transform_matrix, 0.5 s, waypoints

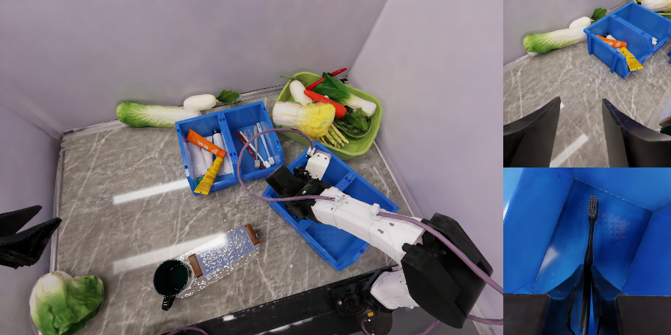R 335 -228 56, 53 -51 -68, -64 -76 8, 12. L 334 366 308, 76 -63 -17, -64 -77 0, 50. Camera 140 -4 758, 39 -10 -91, -25 -97 0
right matrix: 0.556 -0.643 0.527 0.335 -0.393 -0.762 -0.514 -0.228 0.732 0.079 -0.676 0.056; gripper: 0.012
left matrix: 0.131 -0.636 0.760 0.334 -0.109 -0.772 -0.627 0.366 0.985 0.000 -0.170 0.308; gripper: 0.050

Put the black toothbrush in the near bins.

right matrix: 0.470 -0.662 0.584 0.347 -0.409 -0.750 -0.520 -0.225 0.782 0.006 -0.623 0.039; gripper: 0.000
left matrix: 0.130 -0.637 0.760 0.334 -0.109 -0.771 -0.627 0.366 0.985 -0.001 -0.170 0.308
